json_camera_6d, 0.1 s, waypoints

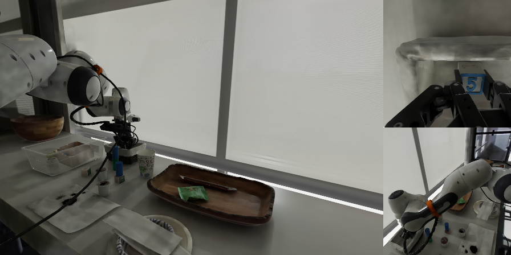R -360 134 1090, 0 96 28, -92 -12 38, 29. Camera 445, 4 -97 -23
{"arm": {"position": [-0.360, 0.134, 1.090], "rotation": [-0.397, 0.259, -0.881, -0.918, -0.116, 0.379], "gripper": 0.029}}

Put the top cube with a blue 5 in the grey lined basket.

{"arm": {"position": [-0.361, 0.145, 1.095], "rotation": [-0.398, 0.261, -0.880, -0.917, -0.122, 0.379], "gripper": 0.000}}
